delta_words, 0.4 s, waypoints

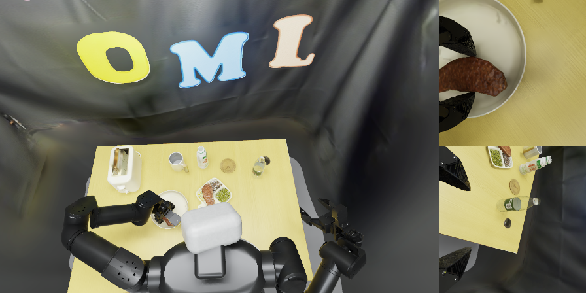R 396 1141 318, -35 56 75, 91 1 42, 92. L -301 1368 314, 0 100 0, -61 0 -79, 63. Camera 1389, -1 88 47, 100 1 0

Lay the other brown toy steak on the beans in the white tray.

L up 43 away 3 tipaway 0 close 15
